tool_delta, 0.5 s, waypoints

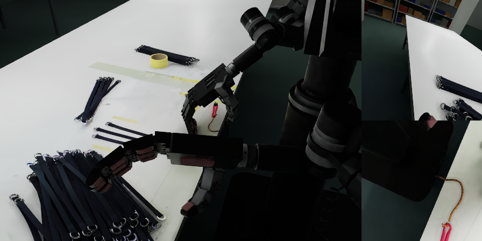R 143 624 902, -14 64 -76, -32 70 64, 104, tips -36 85 166, 35 196 215, 32 218 188, 29 241 160. L -20 495 410, -54 82 20, 75 35 57, 122, tips -34 -91 164, 69 -223 214, 66 -250 188, 62 -267 155. Camera 704, 0 57 82, 100 0 0

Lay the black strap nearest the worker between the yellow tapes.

R503520481511478480501t500500500i500500500m500501501r500499499 Lt500500500m499500500r499500500
